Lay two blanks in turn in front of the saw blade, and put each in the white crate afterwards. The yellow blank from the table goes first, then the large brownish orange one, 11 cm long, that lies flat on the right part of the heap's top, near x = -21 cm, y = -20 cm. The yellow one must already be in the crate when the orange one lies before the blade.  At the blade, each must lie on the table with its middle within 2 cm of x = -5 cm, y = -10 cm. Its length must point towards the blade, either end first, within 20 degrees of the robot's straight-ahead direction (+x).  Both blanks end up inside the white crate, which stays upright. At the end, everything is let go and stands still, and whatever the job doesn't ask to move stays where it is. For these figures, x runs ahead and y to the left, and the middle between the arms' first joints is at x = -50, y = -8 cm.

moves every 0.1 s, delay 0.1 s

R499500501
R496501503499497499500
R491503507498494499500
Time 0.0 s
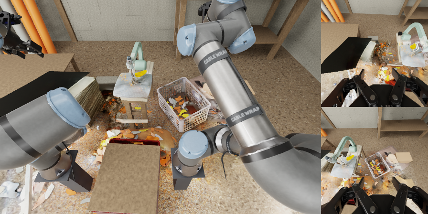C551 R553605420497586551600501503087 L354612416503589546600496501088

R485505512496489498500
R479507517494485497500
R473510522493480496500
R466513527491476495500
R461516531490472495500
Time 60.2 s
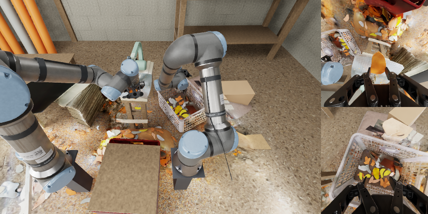C551 R549740489521595522572500431072 L462678426489588546403501476051

L484525543504513502490
L489516526503508501490
L494509513501504501490
L497505506
L499503503
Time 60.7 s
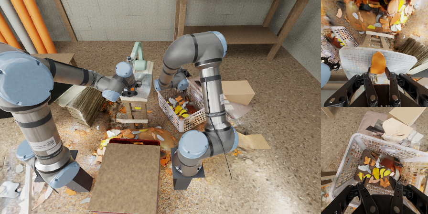C551 R549740489521595522572500431072 L458685439495586550401500489051

L499502501
hold
hold
hold
hold
R498495497 L501500500500500500537
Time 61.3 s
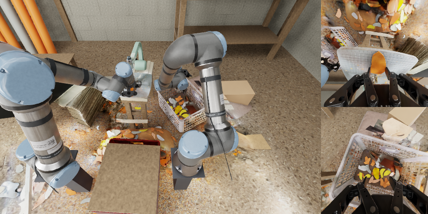C551 R549740489521595522572500431072 L458686440495586550401500489051

R496491494500499500500 L501500500500500500537
R494486490 L501500500500500500537
R493483488501498499500 L501499500500500500537
R492481487 L500499500500500500532
R492480486 L500499499500500500517
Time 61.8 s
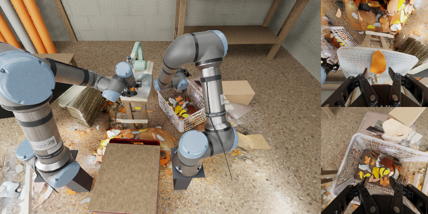C551 R548737488521595523573500431072 L458686440495586550401500489078

R492480486501498499500
R493482487
R493482487501498499500
R493482487
R493481487501498499500
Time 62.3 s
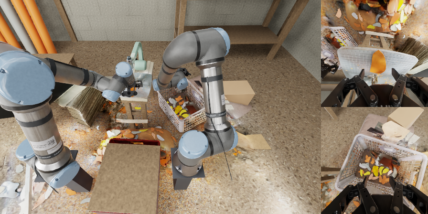C551 R546732484522595524574500433072 L458686440495586550401500489087

R492481486 L500500500
R492480486501498499500
R492480486501498499500 L500500500
R492480486501498499500 L500499500
R493482487
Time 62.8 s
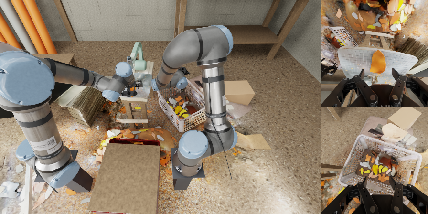C551 R544726480522594525575500434072 L458686440495586550401500489087

R487470477502496498500 L499485496
R481457468503494498500 L498472492
R474445458504491497500 L486458486498503500500
R470437452504489497500 L474448482495505500500
R466434448504487497500 L460443478492508500500
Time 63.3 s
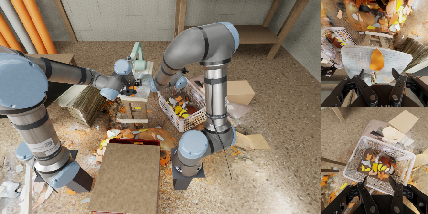C551 R539716472522593529578500438072 L457680438495587550401500490087

R464434447504486498500 L448442475490509501500
R472450459503488498500 L456456480492508500500
R470451458503487499500 L453456479491508500500
R468450457504485498500 L450456478491509500500
R463446453504483498500 L444451476490510501500
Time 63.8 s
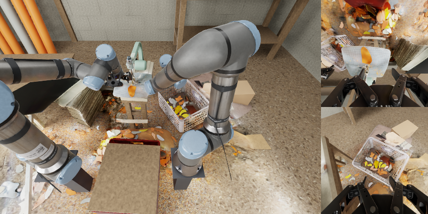C551 R529698459520591535586501449072 L444665432498591542400499498087

R459442449504480498500 L439447474489511501500
R457440447504479498500 L436443473488511501500
R455440446504478498500 L435441472488512500500
R466454458504483499500 L450455478491509500500
R466454458504483499500 L450455478491509500500
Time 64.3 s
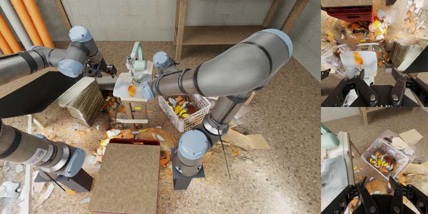C551 R516681444514589542594501467072 L426649424501595531400498510087

R465453457504482499500 L449454478491509500500
R461448453504480498500 L444449476489510500500
R458443449504479498500 L439445475489511500500
R468456460503483498500 L453456480491509500500
R478469472502489499500 L467469486494506500500
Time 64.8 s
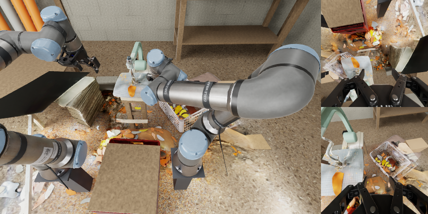C551 R505666431506587548599500486072 L410635418503598521402499520087

R488482484501494500500 L482482491497503500500
R494490492501497500500 L491491496
R497495496 L496495498
R498497499 L498498500
hold
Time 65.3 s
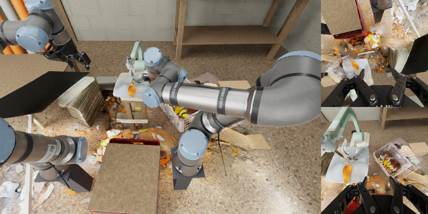C551 R501660425503587550600500493072 L403629415504598517403500524087

hold
hold
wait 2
R495503503
R478508511501499500500
R455516522502497500500
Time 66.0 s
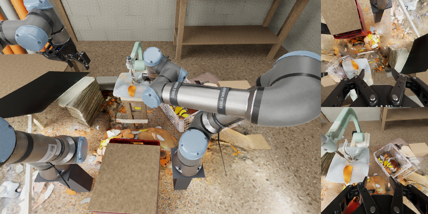C551 R500660426503587550600500494072 L403629415504598517403500523087

R429528532503496500500
R409542538504494500500
R397555540505494500500
R397565537505494500500
R408566531504494500500
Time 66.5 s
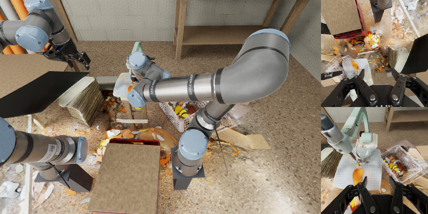C551 R479669435501585553600500498072 L403629415504598517403500523087

R428556522503495500500
R453540513502497500500
R472525507
R486513503
R493507501
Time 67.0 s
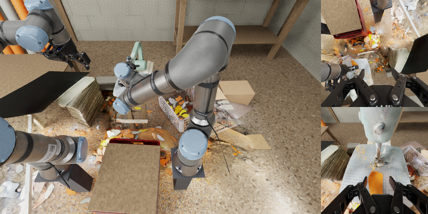C551 R459683442499583556600500502072 L403629415504598517403500523087

R497503500
R498502500
hold
hold
hold
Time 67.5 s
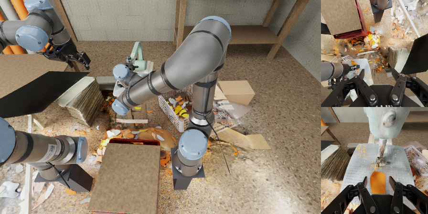C551 R458685442499583556600500502072 L403629415504598517403500524087

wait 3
R500501501
R500502501
R500503501
R500504502
R500504502
R500504502
R500504502
R500504501
R500505501
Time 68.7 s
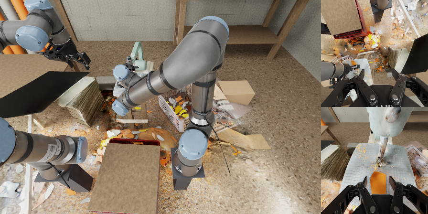C551 R458686442499583556600500502072 L403629415504598517403500524087

R500504501
R500503501
R500502500
hold
hold
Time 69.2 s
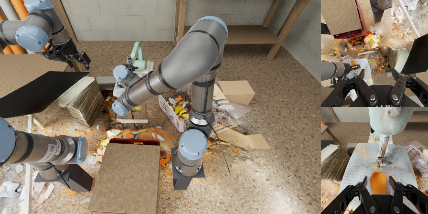C551 R458687443499583556600500502072 L403629415504598517403500524087

hold
R500501500500500500460
R500501500500500500460
R500501500500500500460
hold
R501501500500500500460
